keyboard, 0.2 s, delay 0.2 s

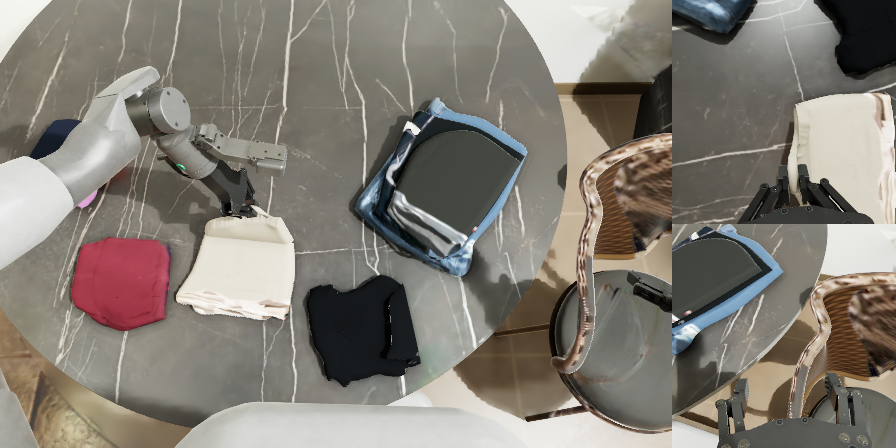R 478 692 208, -25 60 76, 95 1 30, 72. L -146 777 345, 39 91 -15, -11 -12 -99, 9. Camera 880, 0 93 38, 100 0 0

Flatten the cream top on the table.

L> d3 f7 w20 q1 j1 x9
